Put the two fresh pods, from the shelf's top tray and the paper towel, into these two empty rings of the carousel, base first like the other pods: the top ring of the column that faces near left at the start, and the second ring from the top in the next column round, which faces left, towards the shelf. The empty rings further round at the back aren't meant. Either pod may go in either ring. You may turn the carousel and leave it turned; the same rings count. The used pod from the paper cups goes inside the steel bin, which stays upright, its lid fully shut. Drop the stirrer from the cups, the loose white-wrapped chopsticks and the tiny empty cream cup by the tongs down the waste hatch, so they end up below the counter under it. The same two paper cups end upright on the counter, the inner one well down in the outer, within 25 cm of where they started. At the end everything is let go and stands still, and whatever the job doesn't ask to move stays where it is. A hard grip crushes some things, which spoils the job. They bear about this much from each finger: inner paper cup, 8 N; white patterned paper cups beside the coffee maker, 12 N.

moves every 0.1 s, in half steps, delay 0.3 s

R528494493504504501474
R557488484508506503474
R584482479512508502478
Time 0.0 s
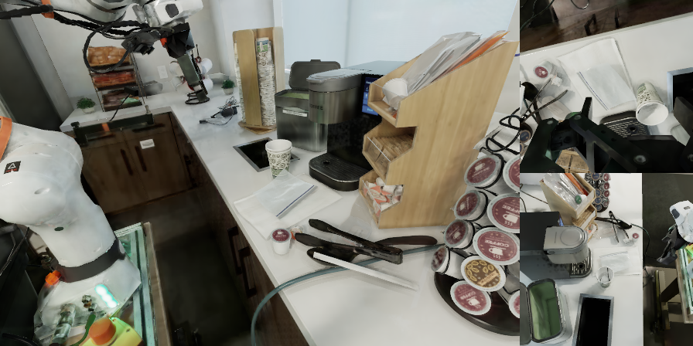C529 R460538414525597498483506598088e350479339

R602476477514508503487
R610474478513508505500
R611472481511508504500
R611472482511508504500
R612472483511508504500
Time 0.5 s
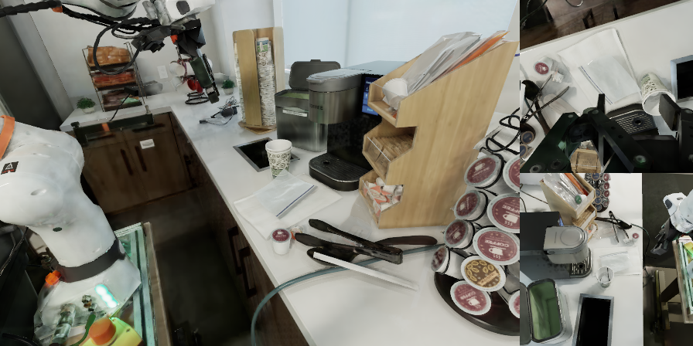C529 R469537411524597502488501599062e354477341

R611472482512506502500
R611472482514506503500
R610470484514506503500
R610470484516506504500
R610470489516508504500
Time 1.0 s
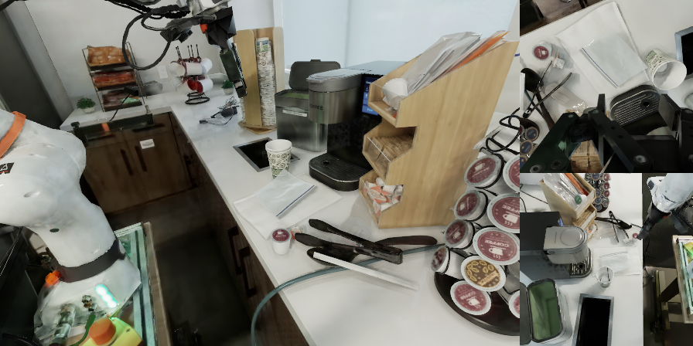C529 R487533406523597508495493600062e365471345

R610470489518508504500
R610470489518508504500
R611470487518506504500
R614470486516506504500
R614470486516506504500
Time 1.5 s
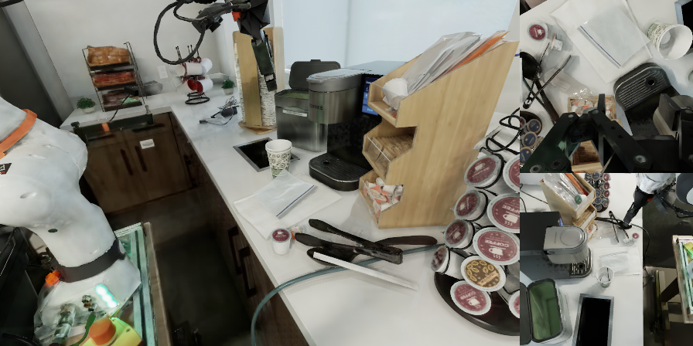C529 R504529401522597514502485599062e378468349

R612470485515506505500
R611470487515506505500
R608470484517506506500
R606472483514506507500
R607474481514506507500
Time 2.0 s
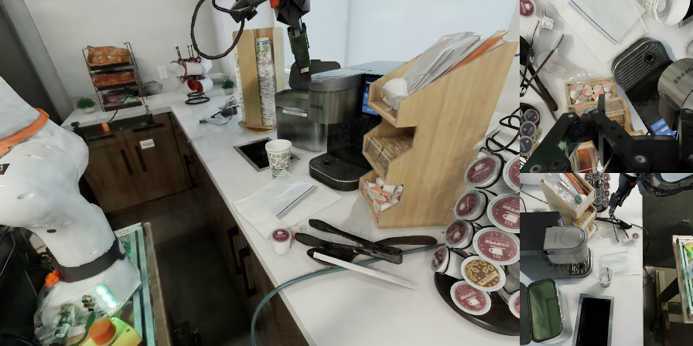C529 R520526397521596520508478597062e390466351

R604476482512504507500
R606480483512502507500
R607484481511500506500
R602488482509500503500
R579490488506498502500
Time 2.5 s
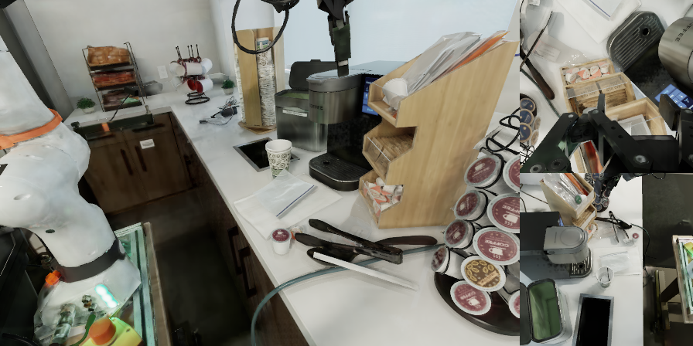C529 R538523393521594526515470594062e406467355

R569492493506496502500
R557492495503496503500
R551490495503496503500
R545490493
R541492493
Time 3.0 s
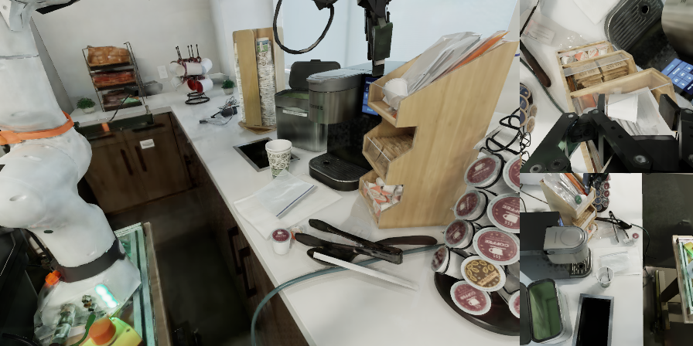C529 R555524389521593529517467593062e422472357

R534492495504496501500
R529492496504496501500
R525490496504496501500
R523490496504496501500
R523490496504494501500
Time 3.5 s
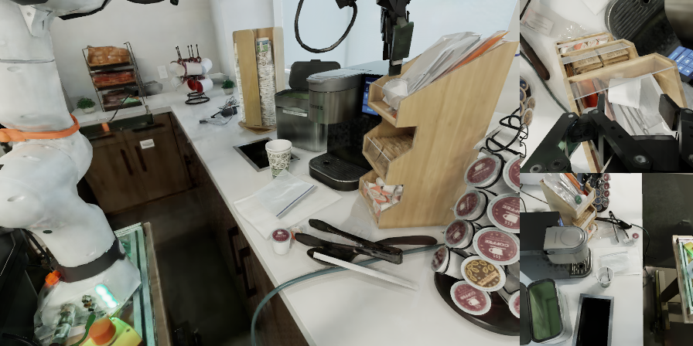C529 R561524388520594529518467593062e429475358

R517490495504494501500
R511490498
R506490500
R504490501
R502488501
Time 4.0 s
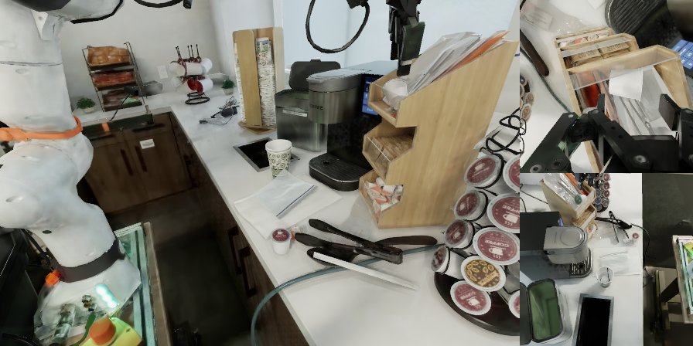C529 R565524387520593529517467593062e433477358

R503490499
R503494499
hold
hold
hold
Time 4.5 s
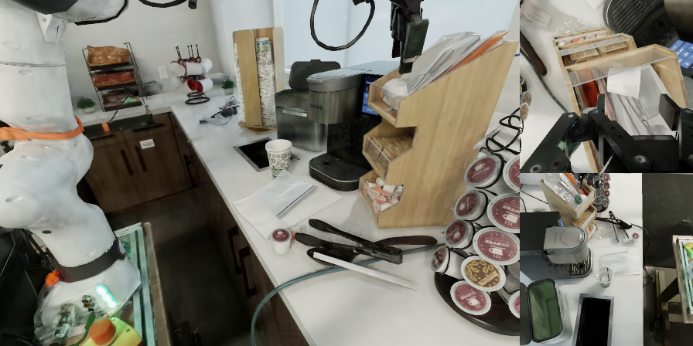C529 R566523387519593531516466593062e434478358

hold
hold
hold
hold
R502520507503500499500
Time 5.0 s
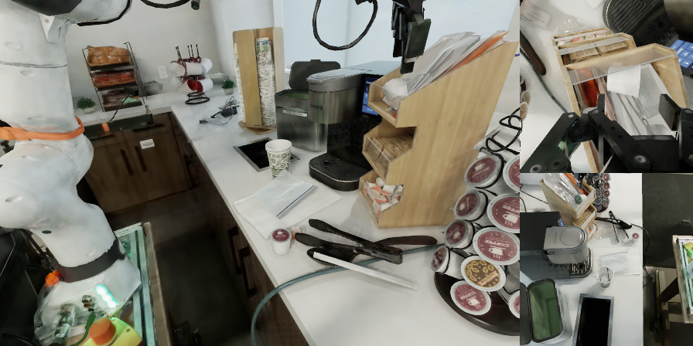C529 R566523387519593531516466593062e435478358

R503540514507498498500
R504540512505498498500
R508550513508500496500
R510550514506500496500
R507548515506500496500
R504536512506500496500
R504530512504500495500
R505526510505500493500
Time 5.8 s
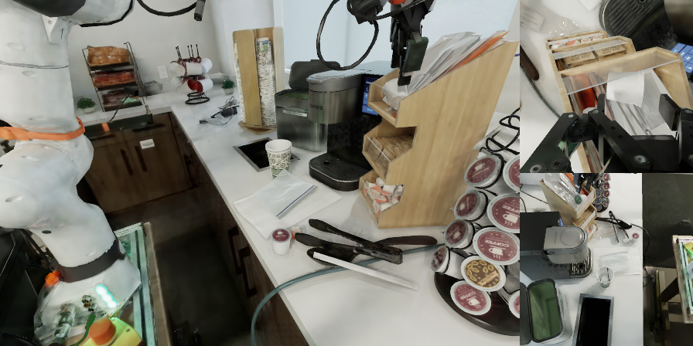C529 R567530389517592535514463592062e436479359

R503524510505500493500
R503526510504500495500
R501526509504500495500
R503526510504500495500
R504524508504502495500
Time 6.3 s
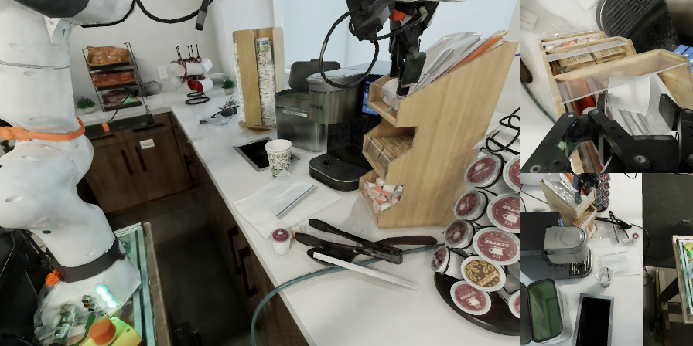C529 R568534391518591537513460591062e436479359

R502520505
R503514503
R501510503
R501506503
R501506503
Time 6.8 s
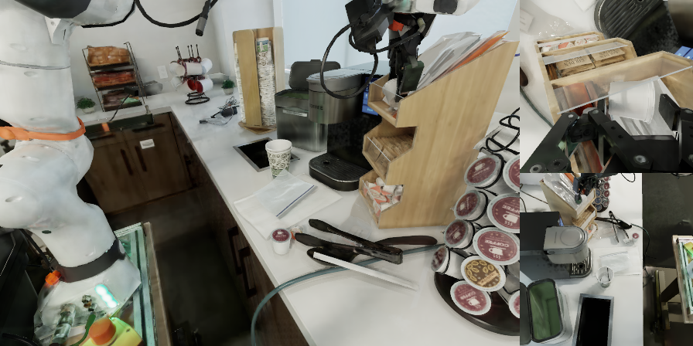C529 R568538392517590539513459590062e437479359

R501506503
R497506501
R496506501
R494506500
R490508498
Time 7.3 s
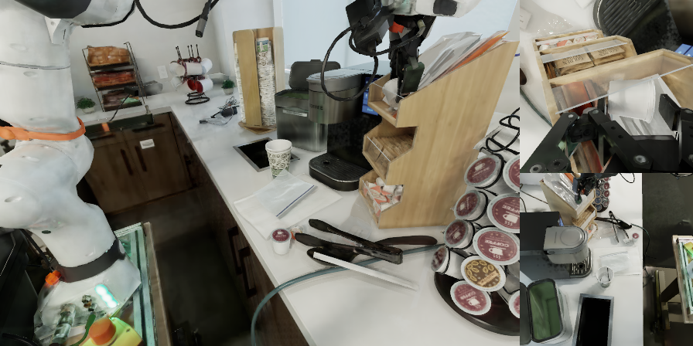C529 R569538392519590539513458590062e437479359

R491510497
R491508495
R494506494
R494506494
R494506494
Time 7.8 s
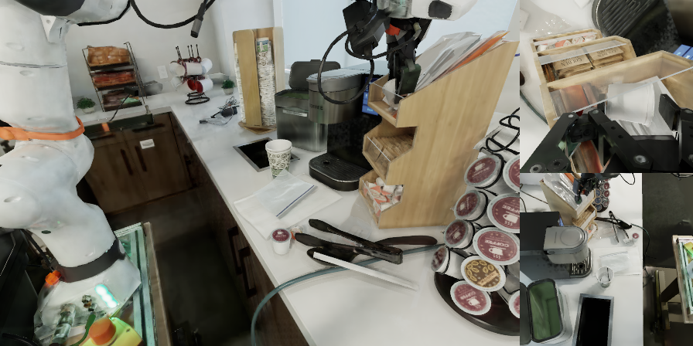C529 R568538393520590540513457590062e435478359

R494506494
R494506494
R494506494
R494506494
R494506494499498502460
R494506494499498502460
R496504494499500502460
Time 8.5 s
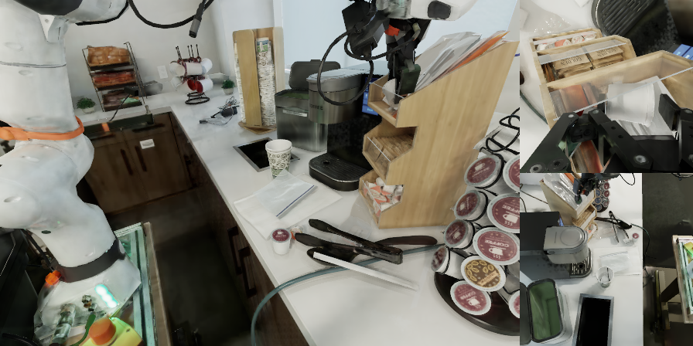C529 R568538393521589540512457590062e435478359

R496498501499500502460
R498498506499500502460
R498496506499500502460
R498496506499500502460
R498496506
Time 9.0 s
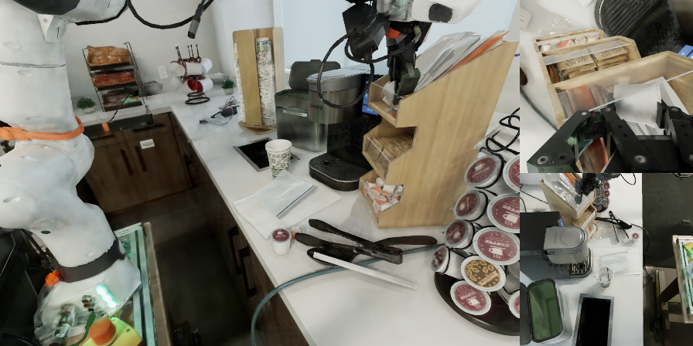C529 R568539391520590540512458590043e435478358

R498496506
R498496506
R499496504
hold
hold
R499496497
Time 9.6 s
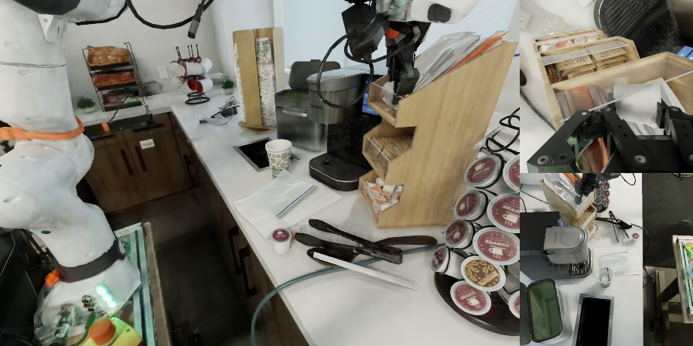C529 R568540392520590540512458590043e435478358

R499496496
R501496496
R501498496
hold
hold
hold
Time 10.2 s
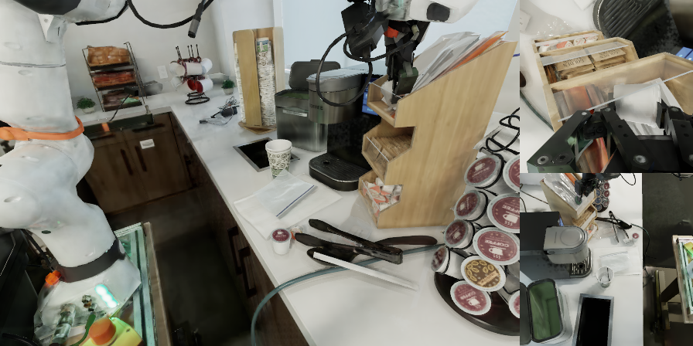C529 R567539392520590540513458590043e435478359

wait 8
R503464499
R502424501
R491402495499494497490
R480396491499488497490
R455426477495478496490
R434456465494470494490
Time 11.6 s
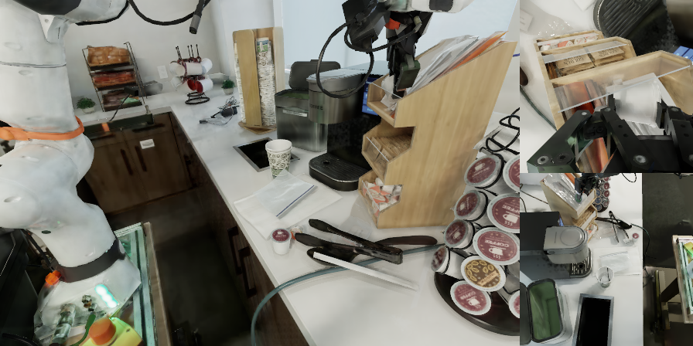C529 R567536392519590539513458590043e435478358

R438480465495468492490
R427496461495464492490
R415506459495460492490
R417508464495462492490
R415514459495458490490
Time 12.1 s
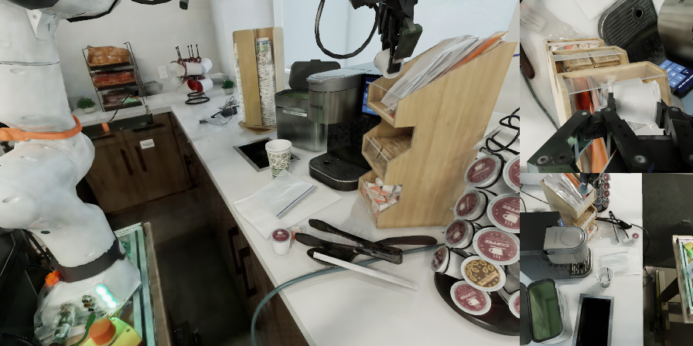C529 R561523388515591538502461592042e432476357

R413520452493454489490
R429518462495462490490
R434528453493460489490
R438538448493456489490
R451532459495464490490
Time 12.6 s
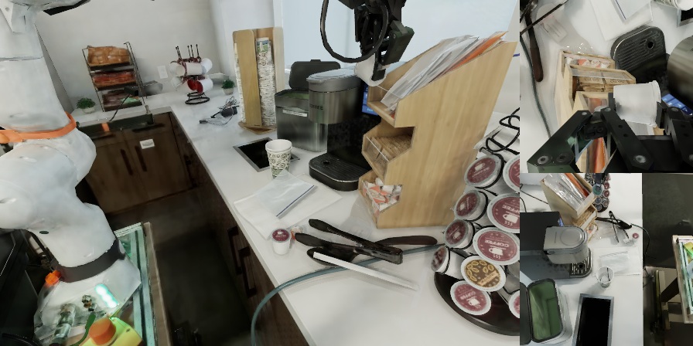C529 R548525380508593536479467592042e423472355

R460542452495462490490
R467548445495458490490
R473544452495462490490
R479550448495460490490
R484556443493458489490
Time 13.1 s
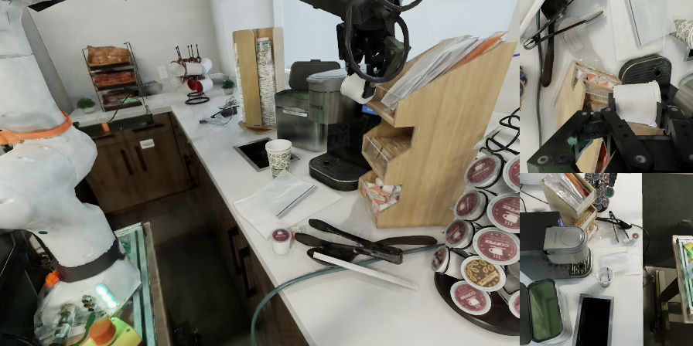C529 R541530372504594533461471587042e419470353

R489552449495462490490
R494558445495460490490
R500564441494458487490
R504560446494460487490
R506564443495460485490
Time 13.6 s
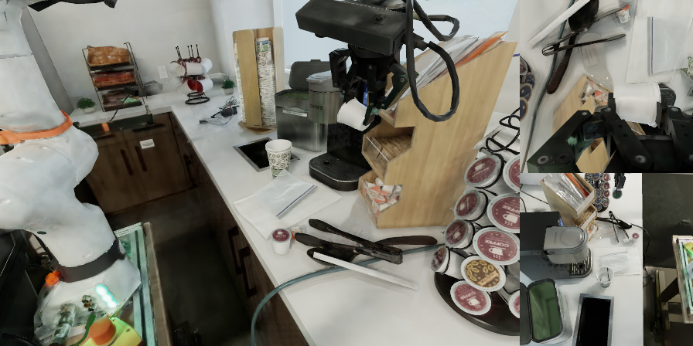C529 R536540360498596528440476576042e419470352

R508566441495458485490
R509560446495462485490
R508562441495460485490
R509566439493458485490
R509560446495460485490
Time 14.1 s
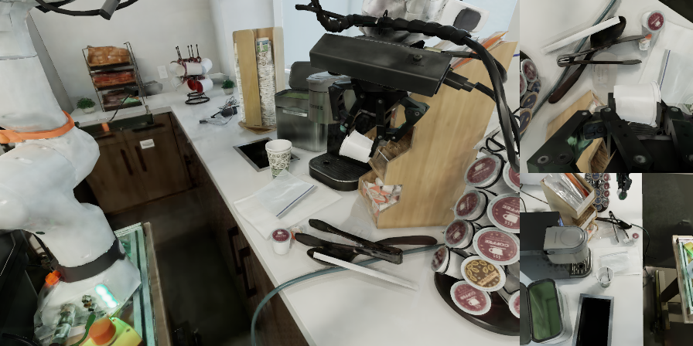C529 R535549350495597524425480563042e421471351

R508564441493460485490
R509566439493458485490
R509560446495460485490
R508562443495458485490
R507566439493456485490
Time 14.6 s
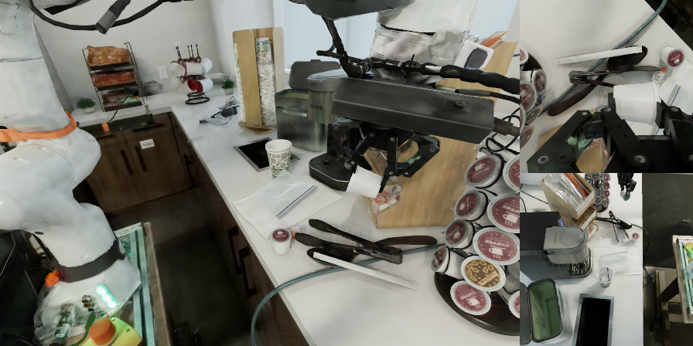C529 R535561337493598518412485544042e424473349

R507560445495462485490
R507564441495460485490
R507566439493458485490
R507558445494460487490
R506562443492458487490
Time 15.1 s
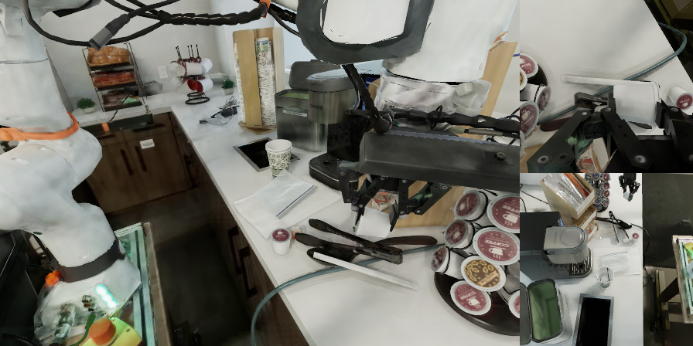C529 R534571326492599512403490524042e427474348

R507564439492456487490
R507560445495460485490
R505566444494462487490
R505572444494462487490
R506564455494466487490
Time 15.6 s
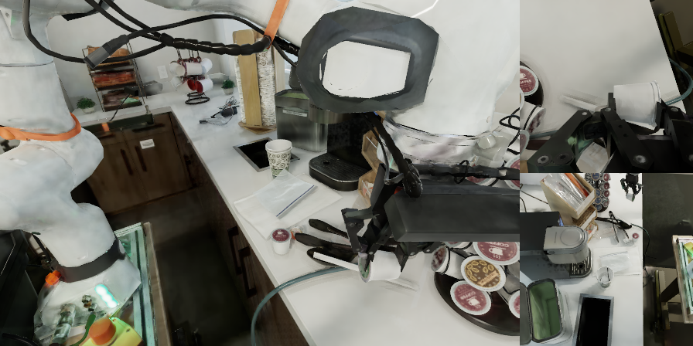C529 R534581315493600506400493504042e430476346

R507572464496470488490
R507574475498476489490
R507572481498480489490
R506566489500484489490
R508558496500488489490
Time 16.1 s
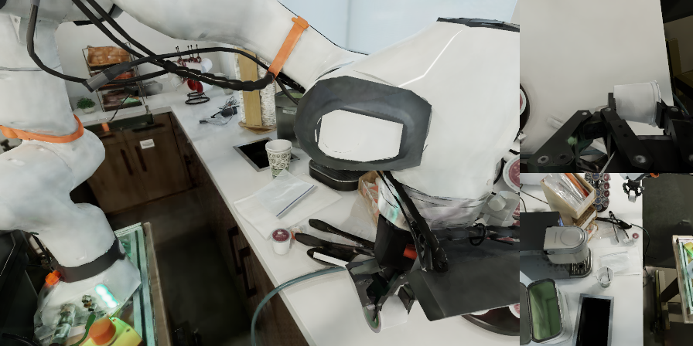C529 R534594305495600501401495484042e435479344

R508546501502492490490
R509538505502494490490
R508530507502494490490
R508526507503494491490
R508524507503494491490
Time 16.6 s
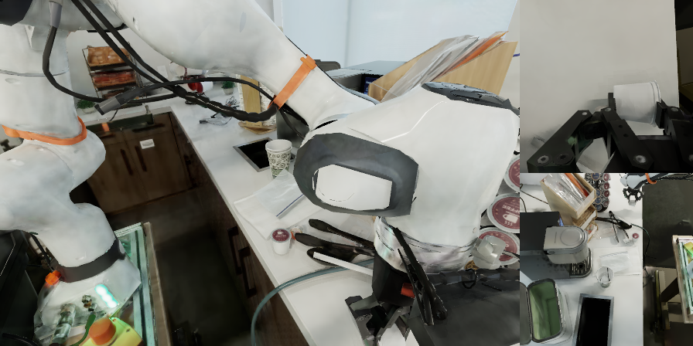C529 R533605302495600499402495479042e439482343

R509522505503496491490
R511524506504496489490
R511520506504496489490
R510514508504496489490
R509508510504496489490
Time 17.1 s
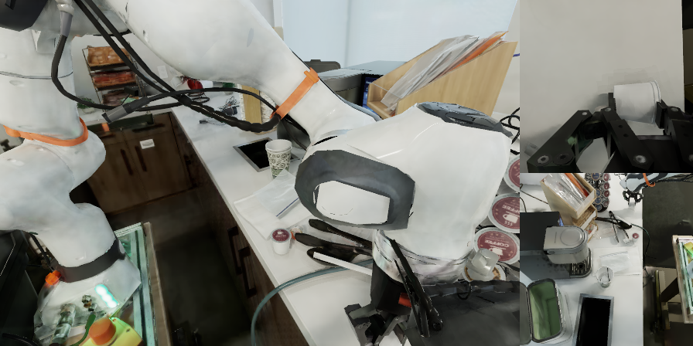C529 R533609302495600499403495478042e441483343

R509504510504496489490
R509504510504496489490
R507504509504496489528
R505502508503498491528
R501500509505498493528
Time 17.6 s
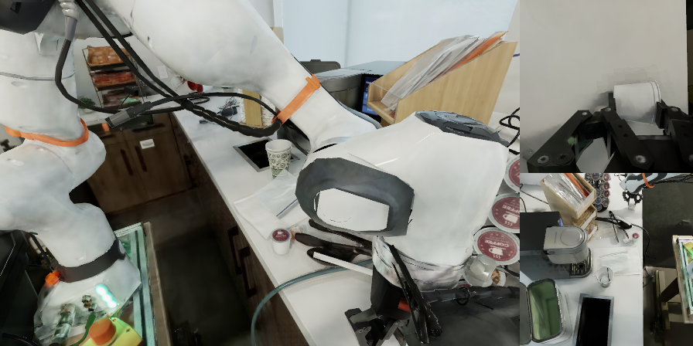C529 R534611302495600499403495478042e442484342

R497498508503500497520
R498494506503500499511
R499490504
R499492502
R499494502
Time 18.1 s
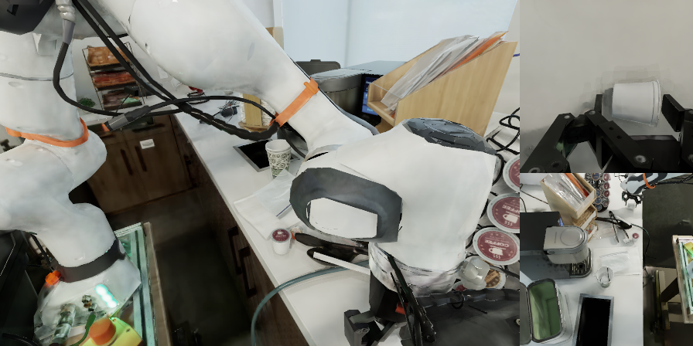C529 R535612303499600500403499476069e442484342

R498498499
hold
hold
hold
hold
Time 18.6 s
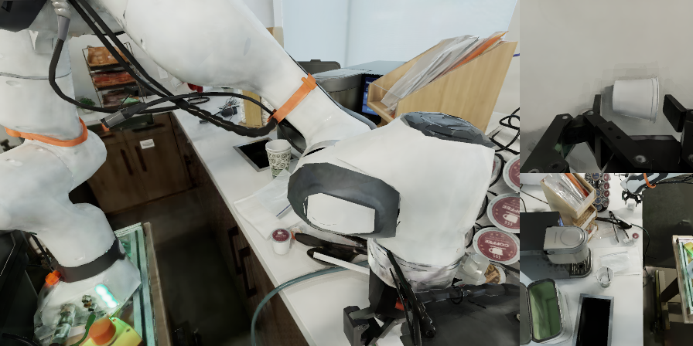C529 R535611303500600501403500476070e441483342

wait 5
R501470498500502500500
R501438498501506498500
R499432497508518495500
R495436496512530490500
R489454496517540489500
R482474496519546488500
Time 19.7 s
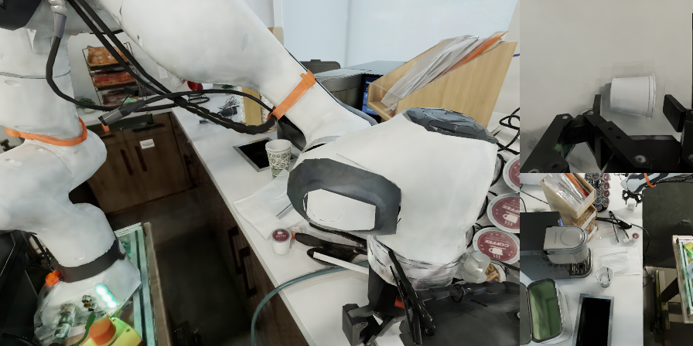C529 R534608303500600502403500477070e440482342

R477488500521548489500
R476494502522550487500
R478496501522552487500
R481494500521554484500
R484494498521554484500
